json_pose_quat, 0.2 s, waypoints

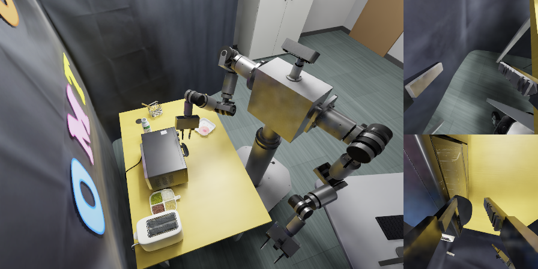R 442 -335 208, 30 21 -93, -91 36 -22, 38. L 501 445 72, 74 3 -67, 2 -100 -3, 78. Base. Camera 878 364 1283, -39 -48 -79, -78 63 0
{"right": {"position": [0.442, -0.335, 0.208], "rotation": [0.187, -0.565, 0.804, -0.003], "gripper": 0.038}, "left": {"position": [0.501, 0.445, 0.072], "rotation": [0.018, -0.913, -0.001, -0.408], "gripper": 0.078}, "base": [0.000, 0.000, 0.000]}

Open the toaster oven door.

{"right": {"position": [0.457, -0.352, 0.181], "rotation": [0.171, -0.558, 0.811, 0.024], "gripper": 0.036}, "left": {"position": [0.501, 0.445, 0.073], "rotation": [0.016, -0.913, -0.003, -0.407]}, "base": [0.000, 0.000, -0.001]}
